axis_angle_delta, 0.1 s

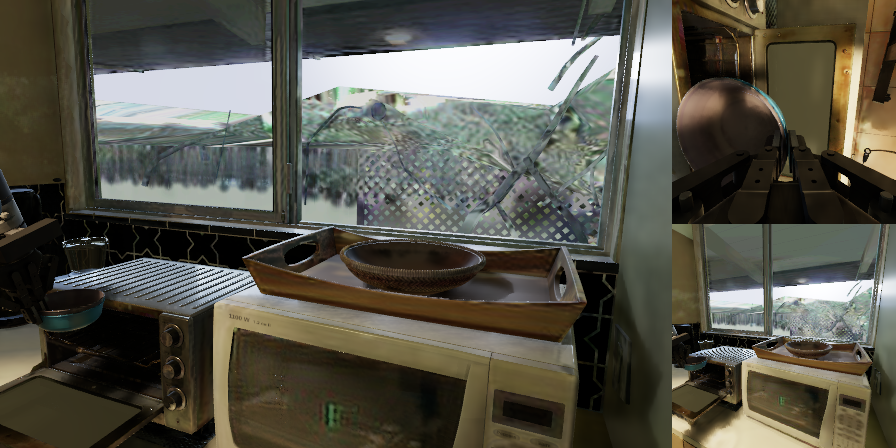R 395 180 278, 30 4 -95, -94 -12 -31, 6. Camera 25 -595 546, 86 48 -16, 49 -87 1

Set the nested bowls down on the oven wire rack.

position: 0.0 0.0 -2.3; rotation: -0.42 -0.91 0.01 0.6; gripper: 0.0
